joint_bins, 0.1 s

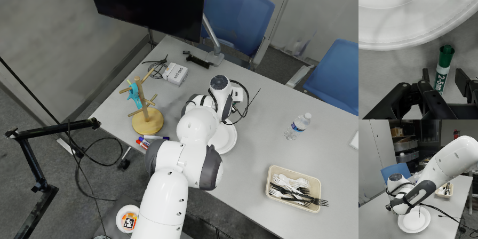R joints 15 65 -11 -68 -3 153 35, 831 92 26, 36 -11 -93, 35 94 3, 42. Camera 120 -36 1068, 43 26 -87, 51 -86 0

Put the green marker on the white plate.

128 129 128 130 128 128 128 120
